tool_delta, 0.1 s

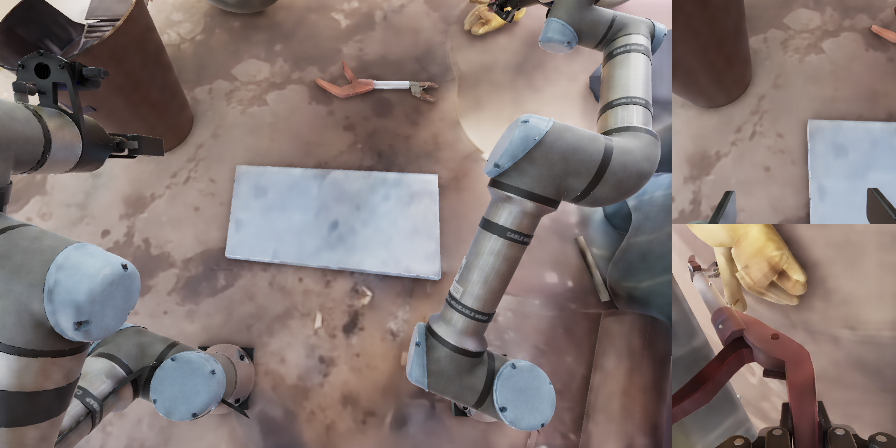R 430 715 908, -33 73 60, -28 53 -80, 19. L -339 501 312, 0 88 48, 100 1 -1, 88. Camera 920, -1 94 34, 100 1 0

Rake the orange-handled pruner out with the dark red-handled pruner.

R498499499500500500481
